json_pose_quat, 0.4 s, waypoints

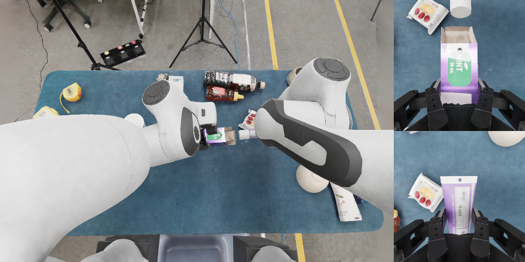R 431 -226 172, 0 3 -100, -100 -9 0, 40. L 414 -13 132, 4 -37 -93, -100 -8 -1, 51. Camera 159 12 831, 37 1 -93, 4 -100 1
{"right": {"position": [0.431, -0.226, 0.172], "rotation": [0.011, -0.739, 0.674, 0.011], "gripper": 0.040}, "left": {"position": [0.414, -0.013, 0.132], "rotation": [0.126, 0.722, -0.665, 0.143], "gripper": 0.051}}

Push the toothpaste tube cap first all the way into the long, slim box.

{"right": {"position": [0.430, -0.221, 0.171], "rotation": [0.011, -0.732, 0.681, 0.010], "gripper": 0.000}, "left": {"position": [0.411, -0.015, 0.134], "rotation": [0.128, 0.719, -0.669, 0.138], "gripper": 0.011}}
